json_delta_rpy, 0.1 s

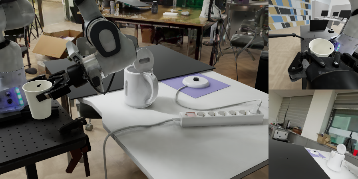R 44 -232 152, -91 25 -34, 26 96 1, 82. Camera -125 -1071 525, 49 77 -41, 84 -54 0

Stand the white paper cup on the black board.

{"arm": {"position": {"x": 2.0, "y": -0.5, "z": 2.4}, "rotation": {"roll": -0.1, "pitch": 0.0, "yaw": 0.8}}}
